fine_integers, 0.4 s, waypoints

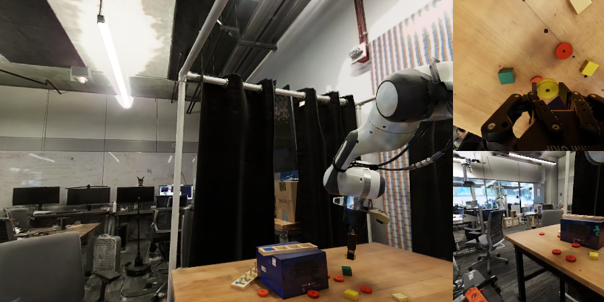R 546 -257 100, 15 10 -98, -58 81 0, 37. Camera -66 501 370, 90 -40 15, -40 -92 -3
54598,-25684,9961,-9112,28230,777,3667

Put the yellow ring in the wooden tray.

56503,-20340,17333,-8945,29045,433,20
